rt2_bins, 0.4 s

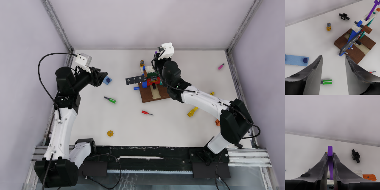R 418 -30 323, 97 22 5, 22 -97 -1, 8. L 319 232 319, 82 -55 -15, -54 -84 11, 36. Camera -185 27 990, 49 1 -87, 1 -100 -1

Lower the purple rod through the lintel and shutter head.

0 129 128 119 128 128 128 255 128 128 128 128 128 128 152
